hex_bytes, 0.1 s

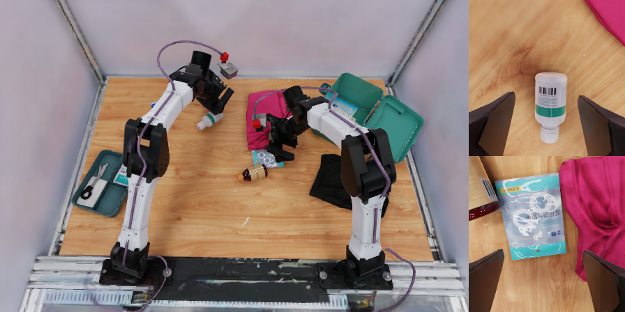R 131 921 562, -53 85 4, 4 -3 100, 85. L -77 887 727, 41 78 48, 68 9 -73, 69. Camera 979, -1 87 50, 100 1 0

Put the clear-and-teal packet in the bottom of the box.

8068008007FB8087F703180080080080080080031E
